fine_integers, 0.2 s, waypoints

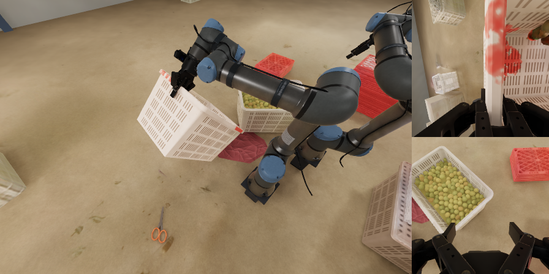R 264 -588 601, 49 15 -86, 26 -96 -2, 88. L 428 485 632, -11 71 -69, 10 -69 -72, 20. Camera -135 668 1096, 51 -31 -80, -52 -86 0
26415,-58832,60087,-29245,-3856,-7983,8759,42807,48494,63202,-23328,-1677,753,2000

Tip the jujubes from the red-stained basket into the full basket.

26420,-58845,60093,-29250,-3864,-7983,8760,43859,43767,68372,-23375,548,-234,25
